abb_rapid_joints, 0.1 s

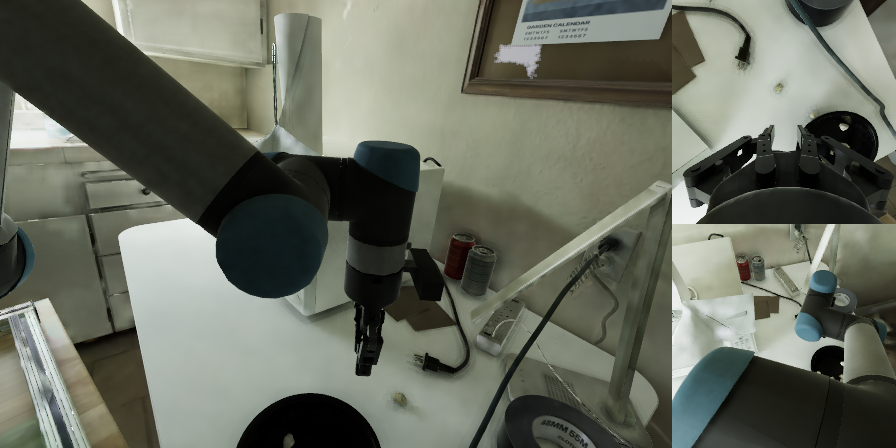R joints -218 -69 106 -128 -90 1, 529 -240 114, 0 0 -100, -62 -78 0, 36. Camera 251 -500 471, 58 72 -38, 80 -60 7
MoveAbsJ [-217.8,-68.7,106.4,-127.8,-89.8,0.6], vmax, fine, tool0;
g_MoveTo 36.2;

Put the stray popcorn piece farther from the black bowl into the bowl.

MoveAbsJ [-216.8,-61.7,100.4,-128.5,-90.1,21.5], vmax, fine, tool0;
